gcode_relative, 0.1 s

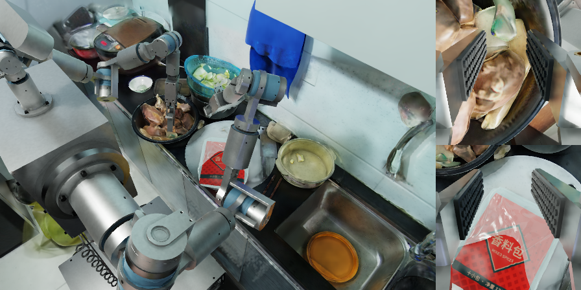R 469 -12 269, 24 54 -81, 95 -32 7, 40. L 398 187 91, -22 -7 -97, -69 -69 21, 33. Camera -21 -562 979, 43 47 -77, 74 -67 1

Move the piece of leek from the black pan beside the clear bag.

T1 G91 G1 X0.0 Y0.0 Z0.0 A0.0 B0.0 C0.0 S41.6
T2 G91 G1 X0.1 Y0.3 Z-0.8 A-0.3 B0.2 C-0.1 S35.0
